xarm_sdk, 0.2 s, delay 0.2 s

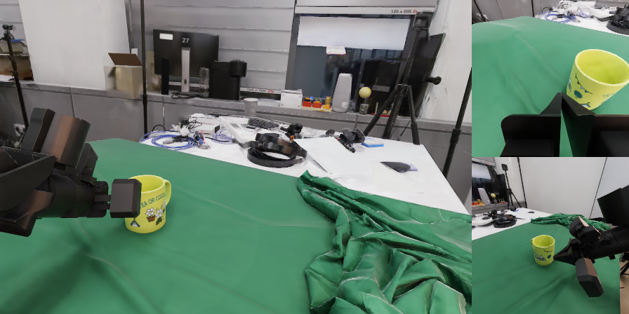R 400 95 88, 76 37 -53, 45 -89 3, 0. Camera 85 -298 352, 87 34 -34, 38 -92 6
arm.set_servo_cartesian([400.4, 94.6, 88.1, 177.3, -57.9, 29.3])
arm.set_gripper_position(0)

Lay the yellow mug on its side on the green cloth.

arm.set_servo_cartesian([440.3, 99.2, 119.4, 189.0, -35.9, 10.6])
arm.set_gripper_position(132)
